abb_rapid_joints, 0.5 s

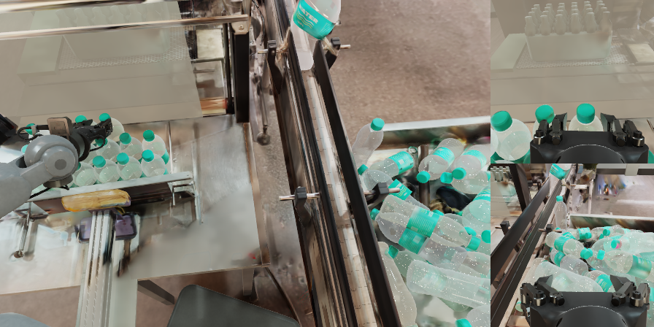R joints 24 -37 -37 91 55 -31 -80, 300 -566 407, 69 41 -60, 51 -86 -1, 89. L joints 90 2 -48 -111 -110 17 -46, 540 512 222, 75 32 -59, 38 -93 -2, 53. Camera 134 -59 984, 46 15 -87, 31 -95 0
T_ROB_R: MoveAbsJ [24.3,-36.9,-37.1,90.9,54.7,-31.4,-80.4], vmax, fine, tool0;
T_ROB_R: g_MoveTo 89.4;
T_ROB_L: MoveAbsJ [89.7,2.1,-47.7,-110.9,-110.3,17.1,-46.2], vmax, fine, tool0;
T_ROB_L: g_MoveTo 53.3;

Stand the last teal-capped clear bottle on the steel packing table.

T_ROB_L: MoveAbsJ [89.0,-17.0,-66.4,-125.0,-110.8,37.5,-60.6], vmax, fine, tool0;
T_ROB_L: g_MoveTo 53.9;
